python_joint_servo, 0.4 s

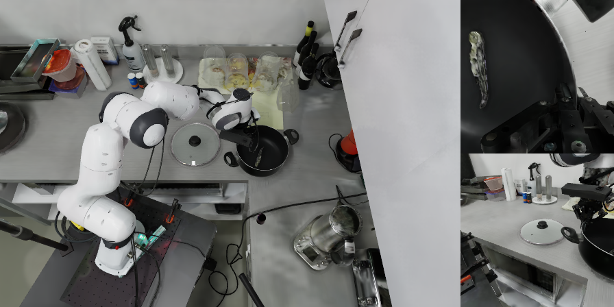R joints -5 38 -22 -106 18 139 -38, 562 -271 95, -6 0 -100, -3 100 1, 6. Camera -99 -479 1332, 43 16 -89, 35 -94 0
arm.servo_j([-0.084, 0.658, -0.384, -1.856, 0.312, 2.422, -0.663])
arm.gripper.move(0.006)

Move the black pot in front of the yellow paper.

arm.servo_j([-0.123, 0.692, -0.347, -1.848, 0.357, 2.501, -0.714])
arm.gripper.move(0.000)
